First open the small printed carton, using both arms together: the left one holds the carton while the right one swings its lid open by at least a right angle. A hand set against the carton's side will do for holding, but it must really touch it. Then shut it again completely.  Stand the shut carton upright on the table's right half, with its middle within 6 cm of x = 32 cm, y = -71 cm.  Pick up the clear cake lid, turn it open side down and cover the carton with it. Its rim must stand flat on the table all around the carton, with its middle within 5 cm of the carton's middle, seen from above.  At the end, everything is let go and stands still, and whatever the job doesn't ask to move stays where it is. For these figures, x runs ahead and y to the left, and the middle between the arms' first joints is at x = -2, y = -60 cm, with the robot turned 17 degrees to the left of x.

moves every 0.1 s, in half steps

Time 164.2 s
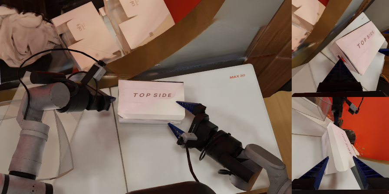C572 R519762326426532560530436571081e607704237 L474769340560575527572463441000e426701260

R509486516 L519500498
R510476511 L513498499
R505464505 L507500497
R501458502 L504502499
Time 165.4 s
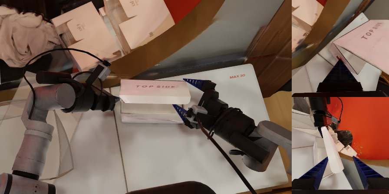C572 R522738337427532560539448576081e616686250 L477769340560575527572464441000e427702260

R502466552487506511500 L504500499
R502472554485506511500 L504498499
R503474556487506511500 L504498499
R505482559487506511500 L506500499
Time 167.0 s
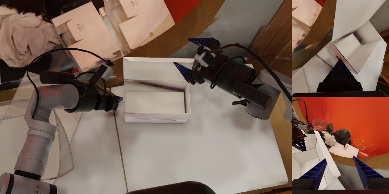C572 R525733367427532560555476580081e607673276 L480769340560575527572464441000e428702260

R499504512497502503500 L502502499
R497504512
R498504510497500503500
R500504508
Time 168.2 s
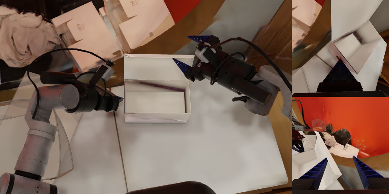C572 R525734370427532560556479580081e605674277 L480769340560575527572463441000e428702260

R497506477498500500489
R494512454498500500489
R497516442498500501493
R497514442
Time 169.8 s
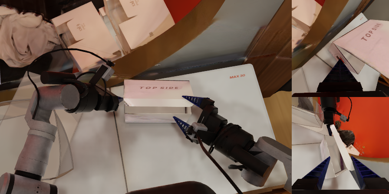C572 R522749326425532559535445575071e615693240 L480769340560575527572464441000e428702260

R502534482508496492500
R501530486505498495500
R500530490505498495500
R502532490503498495500
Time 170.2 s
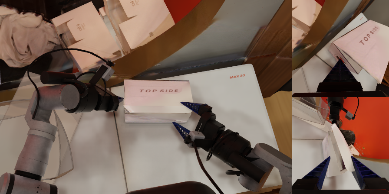C572 R522755323425532558532440573071e612697237 L480769340560575527572464441000e428702260

R502520492
R501518494
R501518496502500499500
R501518496
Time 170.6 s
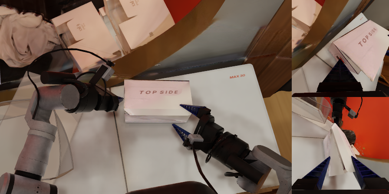C572 R522758323425532558531439573071e611699236 L480769340560575527572464441000e428702260

R503514497502500499500
R503514497
R503514497501500496500
R503514497
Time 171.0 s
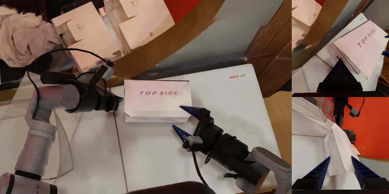C572 R522761322426532559530438572071e610701235 L480769340560575527572464441000e428702260

R501508496
R500504498
hold
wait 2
R502508499
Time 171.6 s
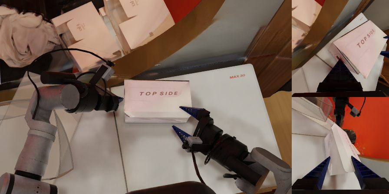C572 R522761322426532559530437572071e609701235 L480769340560575527572463441000e428702260

R502512499
R500512500
R500512500
R500510500
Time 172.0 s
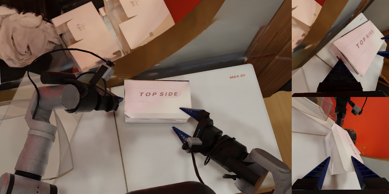C572 R522764322426533559530438572071e608702234 L480769340560575527572463441000e428702260

R500510500
R500510502
R500512502
R502516500
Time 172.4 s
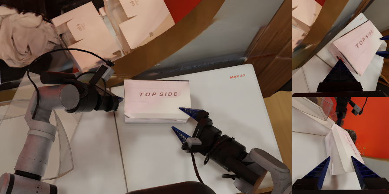C572 R521765322425531559530437572071e607703235 L480769340560575527572464441000e428702260

R500500500500500500500
R500500500
hold
hold
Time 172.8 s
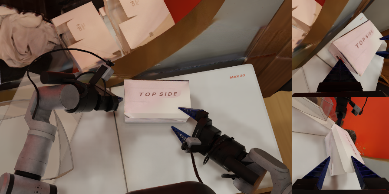C572 R521765322425531559530437572071e608703234 L480769340560575527572464441000e428702260

R524488493509498490500
R546472486516494477500
R564478499516496475500
R567486514515498479500
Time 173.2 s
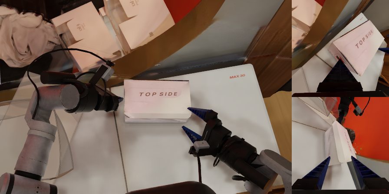C572 R531761322428536560518427566071e612698232 L480769340560575527572464441000e428702260

R544496512509500488500
R534502531507500489500
R536506549508502485500
R528502539507502489500
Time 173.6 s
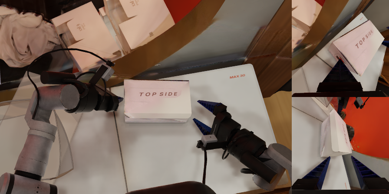C572 R538762328432539562512422562071e614696235 L480769340560575527572464441000e428702260

R508502537503502495500
R500502545501502494500
R499500547501502494500
R499502529
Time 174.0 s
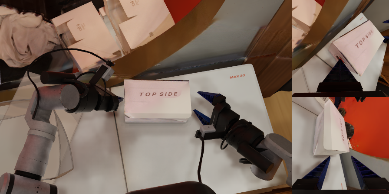C572 R539762336434541564510421561071e613696240 L480769340560575527572464441000e428702260

R493502521500502498500
R490500518
R486498517500504500500
R491500512
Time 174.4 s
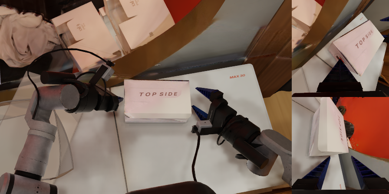C572 R537763339436542565510421561071e611697243 L480769340560575527572464441000e428702260

R488498507
R488498506
R488498506500502500500
R486498505
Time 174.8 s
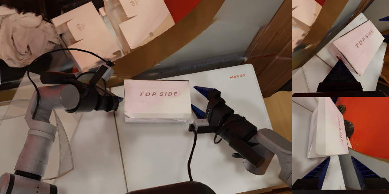C572 R536763340438542566511421561070e610698244 L480769340560575527572464441000e428702260

R482496506500502502500
R483496502
R484494498
R486494497
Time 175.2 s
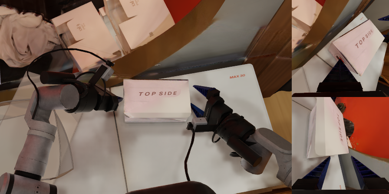C572 R536764341439543567511421561070e610698245 L480769340560576527572464441000e428703259

R486494497
R486494497
R486494497
R486494497
R486494497
R486494497
R493488496500494502500 L511494490499500498500
R501482494500492502500 L519488482
R512476494502488500500 L530482470501500496500
R516474493502486500500 L535480463
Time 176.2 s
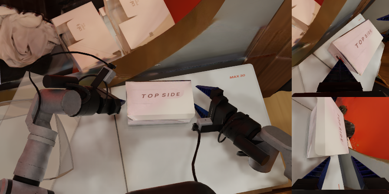C572 R538761340436544563507421561070e613694246 L483767336560575527573462443000e426705255

R525482491500482500500 L546488451503502497500
R529490490500480500500 L553492447503504495500
R522494493500486500500 L543496455501504494500
R520494494500486500500 L544494459
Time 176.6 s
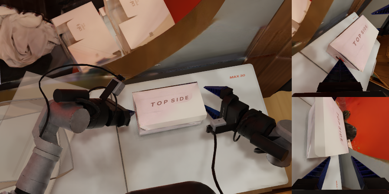C572 R545760338430545555499422562070e616687249 L490766326562573527572461443000e425711248

R523494491502482499500 L552496453503500495500
R520496494502484499500 L547496458503502495500
R518496492500484500500 L547494458501502494500
R523494489500482500500 L554492455
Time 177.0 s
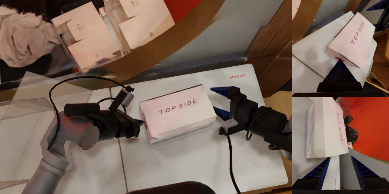C572 R551760337425546548490421561070e617683252 L498766318564572528571459443000e425715242

R518494492500486498500 L548494460503502495500
R516496491500486498500 L548494462503500495500
R517494488500482500500 L552494455503498495500
R516496491500486500500 L550492460503502495500
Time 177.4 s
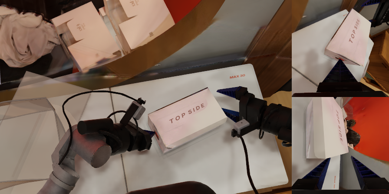C572 R557760335422548540483421559070e617681254 L507767309565570529571458443000e428718235

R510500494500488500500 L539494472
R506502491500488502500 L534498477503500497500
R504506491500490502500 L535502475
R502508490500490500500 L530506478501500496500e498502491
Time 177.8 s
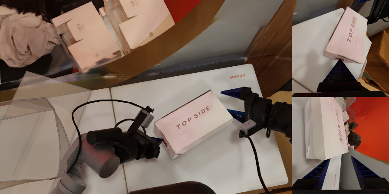C572 R560762334420549535478422558070e616682256 L513768304566569529570458443000e430720232

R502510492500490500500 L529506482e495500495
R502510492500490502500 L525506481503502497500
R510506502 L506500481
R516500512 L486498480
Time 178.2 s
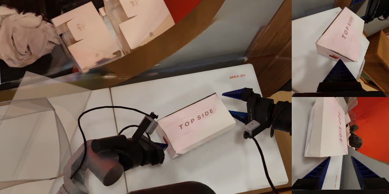C572 R562763334418548531476422557070e614684258 L516769300568567529569456442000e429721229

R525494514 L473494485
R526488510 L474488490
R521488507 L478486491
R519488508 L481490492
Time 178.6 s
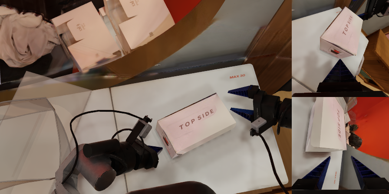C572 R566762335418548530476422557070e613684260 L512766297568567530568456442000e425720227

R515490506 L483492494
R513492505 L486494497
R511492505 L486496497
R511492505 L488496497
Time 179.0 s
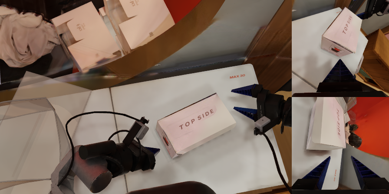C572 R569761335418548530476422557070e613684260 L509765296568567530568456442000e423719225

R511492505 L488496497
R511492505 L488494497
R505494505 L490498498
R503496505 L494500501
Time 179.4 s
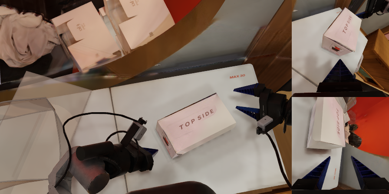C572 R570760336418548531476422557070e613684261 L508764295568567530568456442000e421719225

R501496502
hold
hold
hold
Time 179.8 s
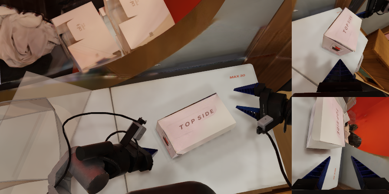C572 R570760336418548531476422557070e613684261 L508764295568567530569457442000e421719224

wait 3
L491506522515500506500
L481512547529500509500
L479518555532502512500
L476522558534504514500
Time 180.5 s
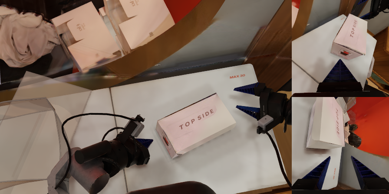C572 R570760336418548531476422557070e613684261 L504766305564564543570475434000e421719224

L480522559534506514500
L480522561531508516500
L484522562529512517500
L487522563528514519500
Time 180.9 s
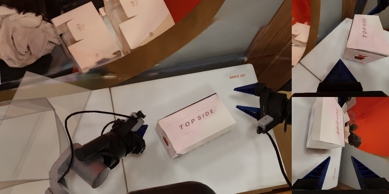C572 R570760336418548531476422557070e613684261 L500770318560560553567500426000e421718229

L500522551522520520500
L511520542518526519500
L524514528511532515500
L530514513503534515500
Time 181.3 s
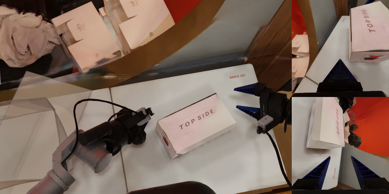C572 R570760336418548531476422557070e613684261 L504773325564561547549515414000e421713241

L536508506496536509500
L535506498490536506500
L530512493493522504500e527484541
L534514485495510503500
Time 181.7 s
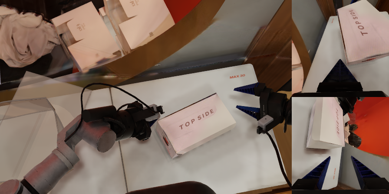C572 R570760336418548531476422557070e613684261 L511775324569565531531513406000e425707252

L526512475
L518506475
L514502476
L508502481
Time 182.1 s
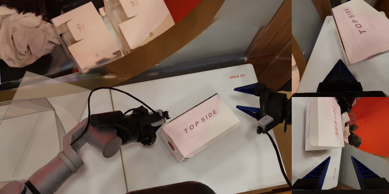C572 R570760336418548531476422557070e613684261 L514776320569566530530512405000e425708251

L488488491
L466474494
L458464494
L459462490
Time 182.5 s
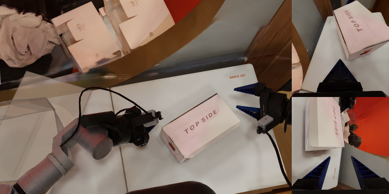C572 R570760336418548531476422557070e613684261 L507770319569566530530512405000e419706250

L479478493
L495492497
L503500497
hold
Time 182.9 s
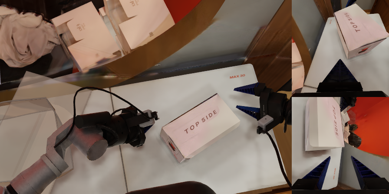C572 R570760336418548531476422557070e613683260 L506768318569566530530512405000e416705249

hold
hold
R495488505492512508466 L485492501499502506540
R490474508486522517466 L473484502498504510540
R486468509483526521479 L459468509501508515534
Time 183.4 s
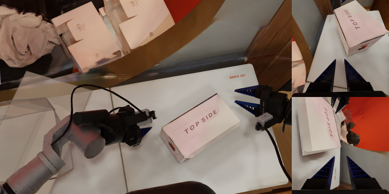C572 R569756338418544536488425565039e615682258 L501767318566570527527512404035e414702250

R484468509481526520500 L449462509498508518515
R484466507480524522500 L444460512497506522500
R484466507482524523500 L444460510499508522500
R484466507482526523500 L444460512499508520500
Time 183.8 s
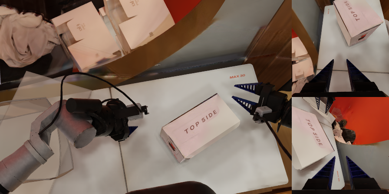C572 R566749339419536546513435574037e619678254 L489760319556580522520513403044e410694255

R482466506480524522500 L442462511499506522500
R482466506480524522500 L442464513499506522500
R482466506482524523500 L442464511497506522500
R481468502482524525500 L438470512497504522500
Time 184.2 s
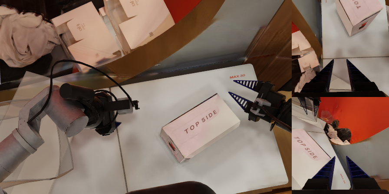C572 R563742341423530556537450578037e621674249 L477753321543588518513513402044e407685259

R483468502482524525500 L439470515499502522500e497474514
R484468500480522524500 L437474514498502524500e501476513
R482468498480522524500 L441472517499502522500
R480470497480522524500 L437476516499500522500
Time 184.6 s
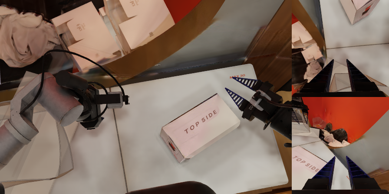C572 R560736341428526565558469576037e623671245 L464748324528595516510514401044e407680262

R481472494480522526500 L437480514496500524500
R481474494480522526500 L437482516496502524500
R479476491480520526500 L438480518498500524500
R478476489480520526500 L437484516496498524500
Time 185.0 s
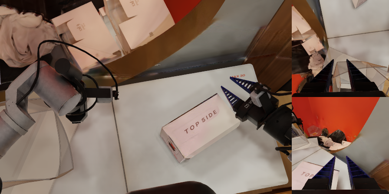C572 R556730340435523572573492568037e624671239 L451745326511598513507513401044e408674265

R480478487480520526500 L437484514496500524500
R479480483479520528500 L439486516496498524500
R481480483477520528500 L441488517496498524500
R480482481478518526500 L441490517496498524500
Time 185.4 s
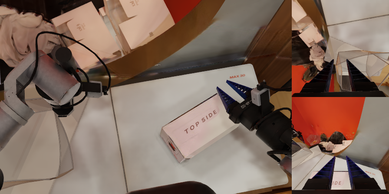C572 R552727337441524577581517556037e623676231 L438742329494599510506511401044e410670268

R480482479478518526500 L441490515496498524500
R481486477477518528500 L441490515495498521500
R482486479478516526500 L445490514495496521500
R489492487486510515500 L465494510499496514500
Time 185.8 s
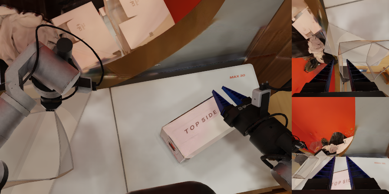C572 R549724333446526580582539542037e620683222 L427740332479598507506509401044e414668271

R490492489489508512500 L473496508497498512500e510478511
R491496488487508513500 L469496509497500512500e514474511
R491494488487508513500 L469492511499498512500
R493496488489508512500 L476494507498498510500
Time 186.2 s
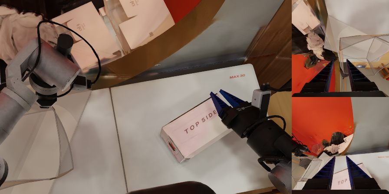C572 R547723330448529580580550534037e617688218 L421740334472596505507507400044e416665272

R492496490491506510500 L482496506498500508500
R494498492490506508500 L485496505498500508500
R496498493490506508500 L487498503499498506500
R493494494494504507500 L489498504499498506500e509482506
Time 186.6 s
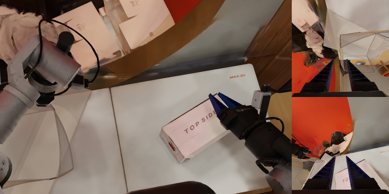C572 R546723329450531581578556527037e615691215 L419740334468595503507506400044e418664273

R494496492494504507500 L486496505e507480506
R496498493492504506500 L486494507501500506500
R497498495495504505500 L491498504
L498498501
